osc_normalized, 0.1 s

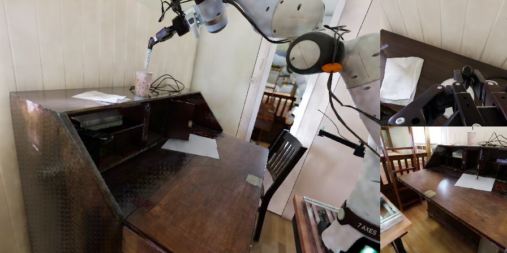R 867 -168 491, 75 30 -59, 36 -93 -1, 20. Camera 353 587 434, 32 -89 -33, -91 -39 16

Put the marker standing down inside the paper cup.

[0.007, 0.005, -0.078, 0.003, 0.003, 0.000, 0.99]
